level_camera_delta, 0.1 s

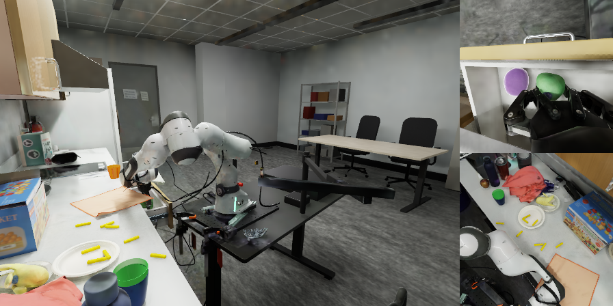R -489 587 1287, -4 97 26, 53 24 -82, 58. Camera 612, 0 21 98, 100 0 0

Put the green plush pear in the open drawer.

R493520520504498501466
